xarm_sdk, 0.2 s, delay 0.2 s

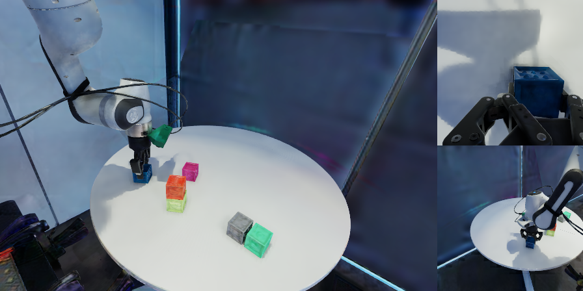R 534 154 32, -1 0 -100, -80 -60 1, 54. Camera 189 -421 509, 73 50 -47, 60 -79 9
arm.set_servo_cartesian([533.6, 153.6, 31.9, 179.6, 0.1, -53.2])
arm.set_gripper_position(523)

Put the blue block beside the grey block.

arm.set_servo_cartesian([533.2, 152.4, 63.5, 179.7, 0.2, -53.6])
arm.set_gripper_position(131)
